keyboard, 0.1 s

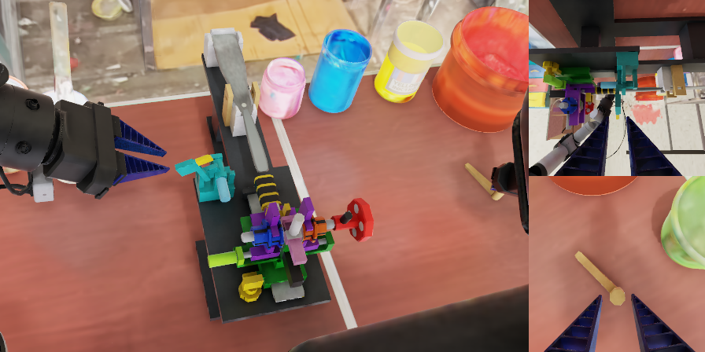R 592 820 541, 10 86 50, 98 0 -19, 39. L -59 587 390, 78 60 20, -24 -1 97, 24. Camera 856, 11 83 54, 99 -14 0

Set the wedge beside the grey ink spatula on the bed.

R> d1 f1 w1 L> x1
